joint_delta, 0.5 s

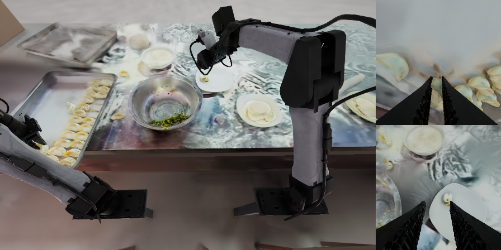R joints 22 131 115 -37 -11 -12, 535 -29 120, 48 39 -78, 62 -79 -2, 47. L joints 56 113 78 -56 0 13, 194 574 25, -2 -2 -100, 68 -73 0, 19. Camera -59 51 541, 54 -2 -84, -2 -100 1

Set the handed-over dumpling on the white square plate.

R569332260687481538501 L460416617308502445499
